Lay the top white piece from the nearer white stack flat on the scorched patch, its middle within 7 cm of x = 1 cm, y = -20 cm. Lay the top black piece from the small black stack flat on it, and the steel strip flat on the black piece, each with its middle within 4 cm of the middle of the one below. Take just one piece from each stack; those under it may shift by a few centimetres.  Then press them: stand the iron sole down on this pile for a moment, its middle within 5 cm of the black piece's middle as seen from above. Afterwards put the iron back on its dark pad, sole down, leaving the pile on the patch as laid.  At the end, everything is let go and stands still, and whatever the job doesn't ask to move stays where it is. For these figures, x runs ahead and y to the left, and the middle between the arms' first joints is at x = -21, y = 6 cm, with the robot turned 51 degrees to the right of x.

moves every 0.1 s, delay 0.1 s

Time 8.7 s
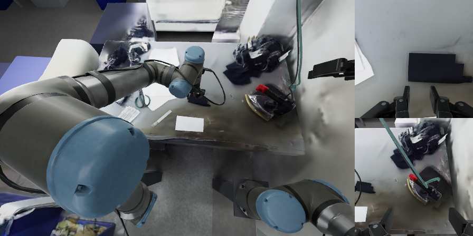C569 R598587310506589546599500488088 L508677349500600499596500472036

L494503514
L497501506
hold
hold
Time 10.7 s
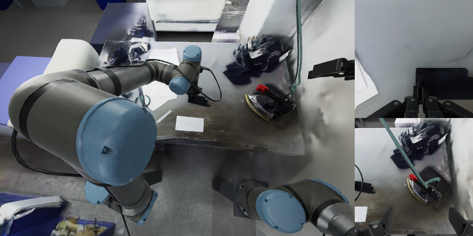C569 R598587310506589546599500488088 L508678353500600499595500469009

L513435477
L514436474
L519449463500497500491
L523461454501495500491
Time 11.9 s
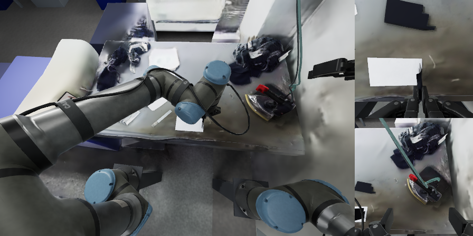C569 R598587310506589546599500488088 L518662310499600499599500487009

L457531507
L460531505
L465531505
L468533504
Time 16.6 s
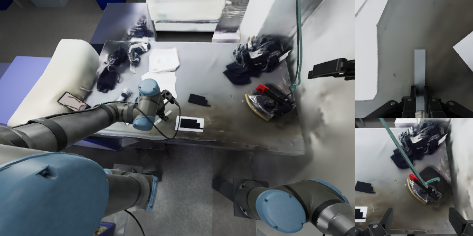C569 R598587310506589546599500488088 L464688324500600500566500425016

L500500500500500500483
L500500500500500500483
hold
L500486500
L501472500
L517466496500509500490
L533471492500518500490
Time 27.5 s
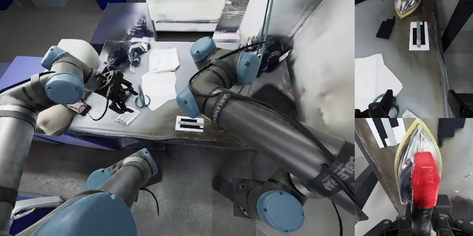C569 R539647318540591487531500595032 L442640323550587493487500401087

R436503486500488500490
R441505487500489500490
R446506488499489500490
R461516491499492500490
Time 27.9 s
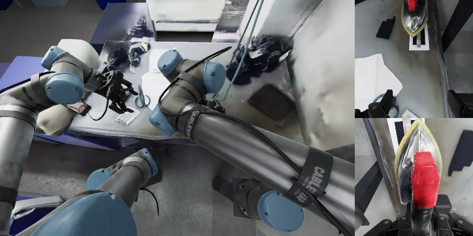C569 R517649314542591493517500599032 L442640323550587493487500401087

R472524494500495500490
R489528497
R496525498
R501520499
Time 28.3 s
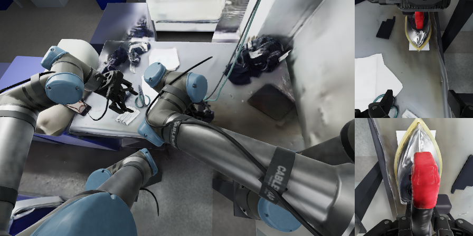C569 R510657313542591495512500599032 L442640323550587493487500401087

R500516499
R500509499
R501505499
R500502499499500499514
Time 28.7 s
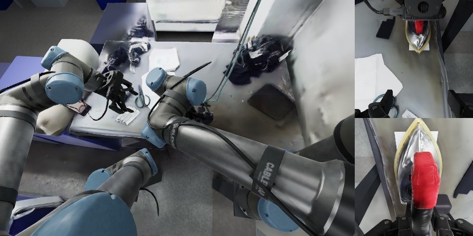C569 R510660313542591495512500599032 L442640323550587493487500401087

R500502499499500500512
R500502499499500500512
R501502499500500500508
R502502499
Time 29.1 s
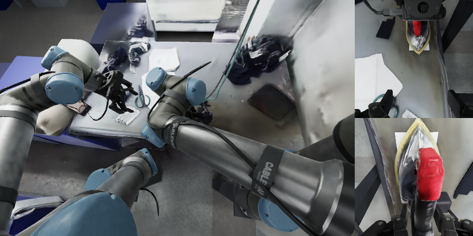C569 R510660313541591495512500599044 L442640323550587493487500401087

R501502499
hold
hold
hold
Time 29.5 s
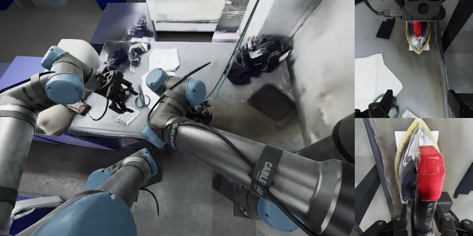C569 R510661313542591494512500599044 L442640323550587493487500401087

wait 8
R500500500500500500460
R500500500500500500460
R500500500500500500460
R500500500500500500468
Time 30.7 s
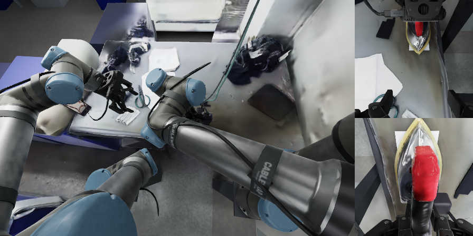C569 R510661313542591495512500599032 L442640323550587493487500401087

R500500500500500500468
R500500500500500500468
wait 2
R500499500
R500498500
R500496500
R500495500
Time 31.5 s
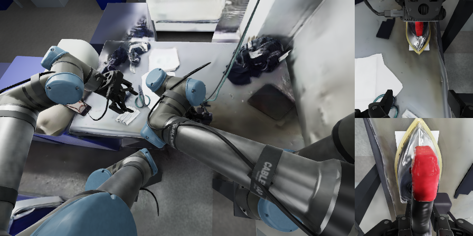C569 R511661313542590494512500599032 L442640323550587493487500401087

R499493500
R499490501
R499486502
R499482502
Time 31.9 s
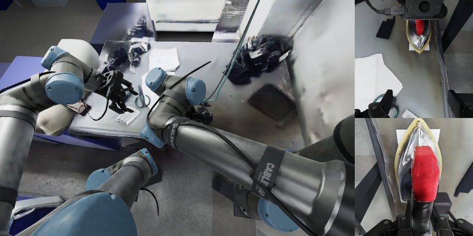C569 R511658312543590494512501599032 L442640323550587493487500401087

R499484502
R502484502
R504484503
R506482504
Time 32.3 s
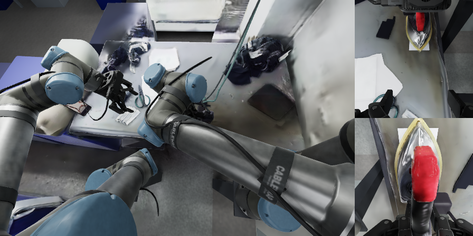C569 R511654312543590494512501599032 L442640323550587493487500401087

R506482504
R505484503
R508488504501502501490
R512492504501503501490
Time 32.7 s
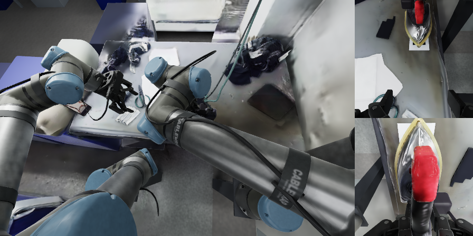C569 R514649313542590494513501599032 L442640323550587493487500401087

R516494505500504501490
R516495504500504500490
R517495504500504500490
R516494504501504500490
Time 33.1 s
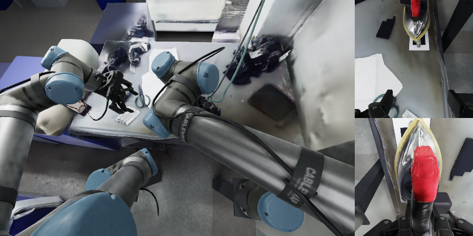C569 R519648314542590492518501598032 L442640323550587493487500401087

R513494504501503500490
R513496504501503500490
R514498504
R517498504500503501490
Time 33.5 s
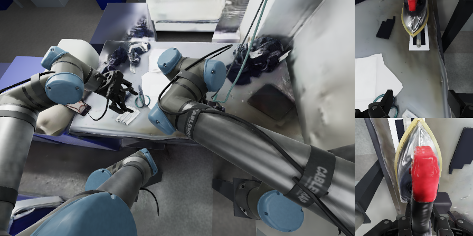C569 R524647315542590490522501598032 L442640323550587493487500401087

R516498505500503501490
R517498505500504500490
R516498505501503500490
R517498504501503500490
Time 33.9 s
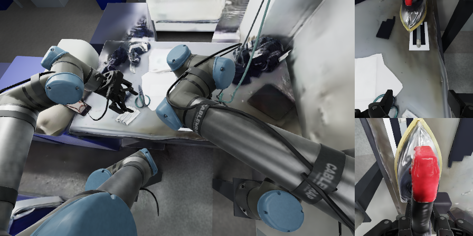C569 R530647316541590488525501597032 L442640323550587493487500401087

R513498503
R513498504501502500490
R514498505501503501490
R517498505501503500490
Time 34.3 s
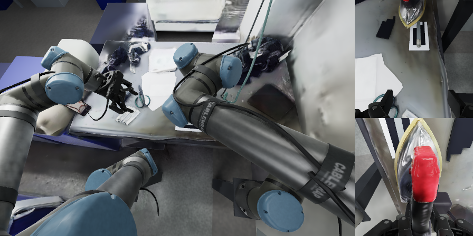C569 R535647317541590487528501596032 L442640323550587493487500401087

R516498505500503501490
R516498504500503500490
R517498504500503500490
R517498504501503500490
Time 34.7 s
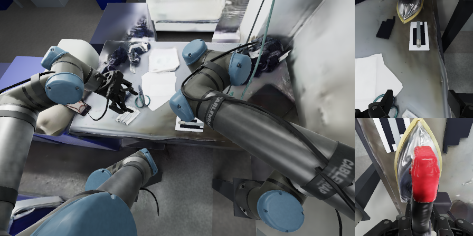C569 R541647318540590485532501595032 L442640323550587493487500401087

R514498504
R514498504501503500490
R513498504501503500490
R517498505501504500490
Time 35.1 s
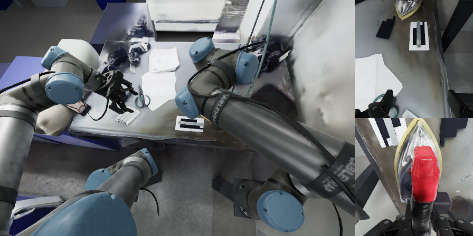C569 R546647319540590484536501593032 L442640323550587493487500401087

R517498505500503501490
R517498505500503501490
R516498504500503500490
R516498504501503500490
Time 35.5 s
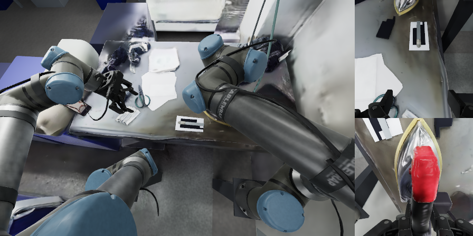C569 R552647320539590482539501592032 L442640323550587493487500401087

R514498504
R514499504501502500490
R514498504501503500490
R517498504501503500490
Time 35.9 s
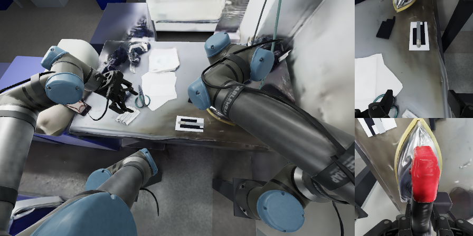C569 R557647321539590481542501591032 L442640323550587493487500401087

R517498505501503500490
R517498505501503500490
R517498505501503500490
R516499505500503501490
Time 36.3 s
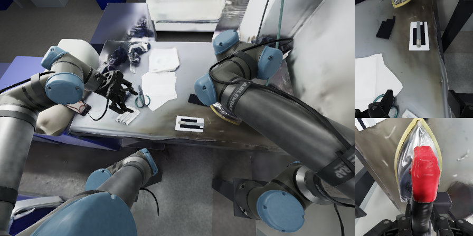C569 R563647322538590480546501589032 L442640323550587493487500401087

R513499504
R513499504500503500490
R513498505
R517498506501503500490
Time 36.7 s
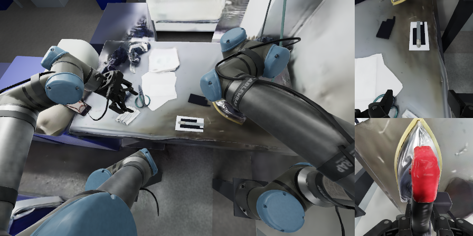C569 R568648323537590478549501587032 L442640323550587493487500401087

R517498505501503500490
R517498505501504500490
R516498505501503500490
R516498506501503500490
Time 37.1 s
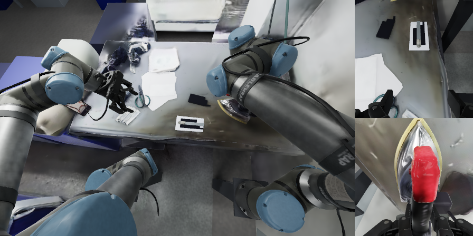C569 R574648324536590477552501585032 L442640323550587493487500401087

R513498505
R513498505501503500490
R514498505
R517498505501503500490
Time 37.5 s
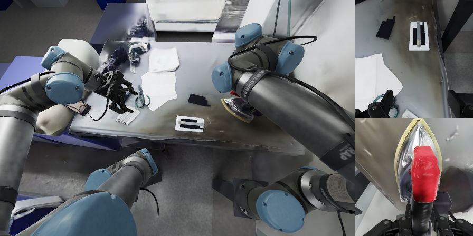C569 R579648325535590476555501583032 L442640323550587493487500401087

R517498505500503500490
R516498505500504500490
R517498506500503500490
R516498505501503500490
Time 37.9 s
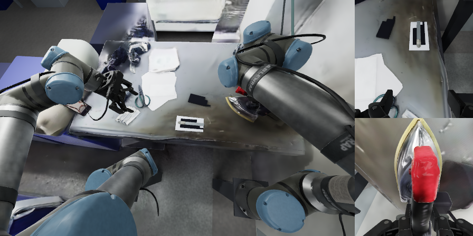C569 R585648326534590474558501581032 L442640323550587493487500401087

R514498505
R513498505501502500490
R514498505501502500490
R517498505501503500490
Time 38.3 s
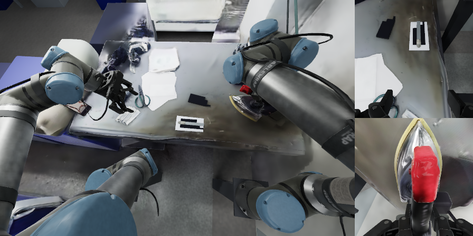C569 R590648327534590473561501580032 L442640323550587493487500401087

R517498505501503500490
R517498506501503500490
R517498506501503500490
R517498506501503500490
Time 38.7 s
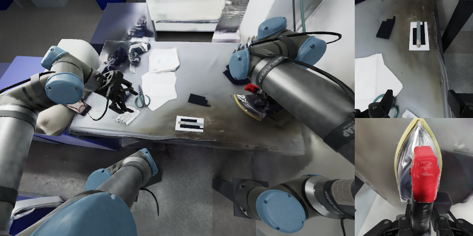C569 R595648328532590472564501577032 L442640323550587493487500401087

R514497505501503500490
R514498505501503500490
R514498505501503500490
R517499505500503500490
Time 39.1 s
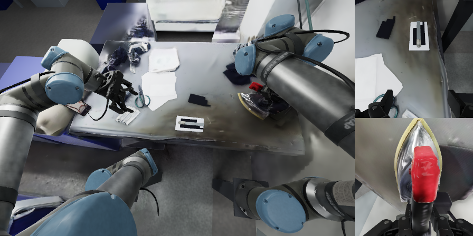C569 R601649329531590471567501575032 L442640323550587493487500401087

R517498505500503500490
R518499505500503500490
R517499505501503499490
R516499505501503499490
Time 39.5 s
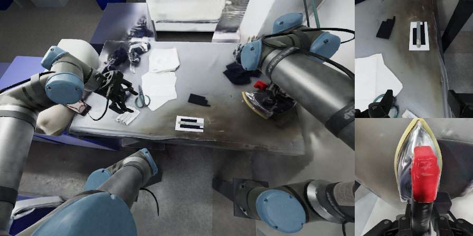C569 R606649330530590469569501572032 L442640323550587493487500401087

R513501505
R511504504501502500490
R510506504
R510506503501502500490
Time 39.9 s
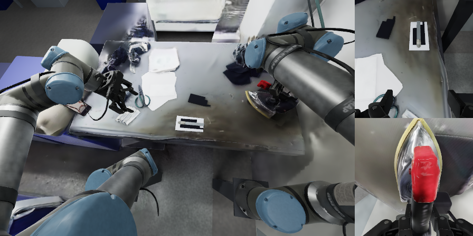C569 R610651331530590469571501570032 L442640323550587493487500401087

R508506502
R507505502
R506504502
R505502502
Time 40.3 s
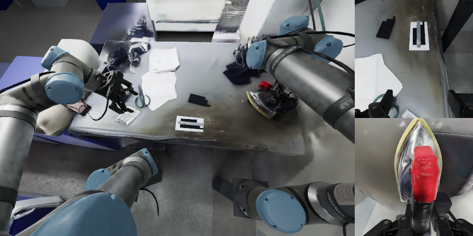C569 R613653332529591469572501569032 L442640323550587493487500401087

R504502501
R503503501
R502504501
R502504501
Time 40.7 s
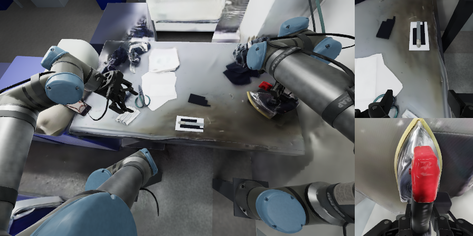C569 R613655332529591469572501569032 L442640323550587493487500401087

R502503501
R502503501
R502502501
R502502501
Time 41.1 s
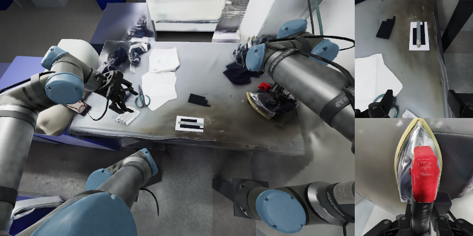C569 R613656332529591469572501569032 L442640323550587493487500401087

R502501501
R502501501
R502501501
R502502501
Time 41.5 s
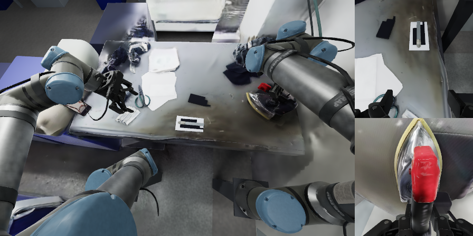C569 R613657332529591469572501569032 L442640323550587493487500401087

R502502501
R502501501
R502501501
R501501501
